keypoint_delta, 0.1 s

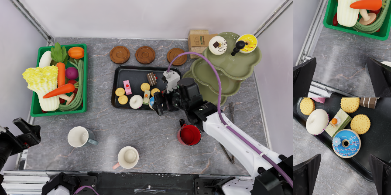R 72 679 206, -55 68 48, 80 25 55, 91. L -417 543 54, -26 62 74, 94 0 33, 92. Camera 766, 0 95 31, 100 0 0

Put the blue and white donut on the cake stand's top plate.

R490524507505502505499499498 L500500500500500500500500500
